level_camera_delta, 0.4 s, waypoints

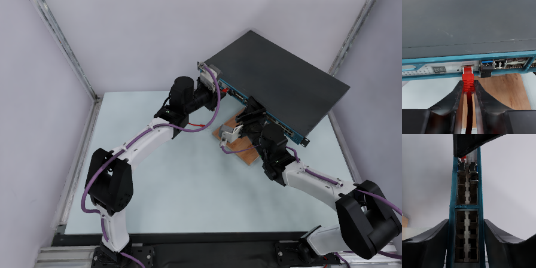R 143 631 548, -39 -3 92, 3 -100 -2, 42. L 55 628 606, 75 12 65, 65 5 -76, 12. Camera 925, -2 83 56, 100 3 0

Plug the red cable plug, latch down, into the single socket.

R498499503501499499492 L493492500504493494488
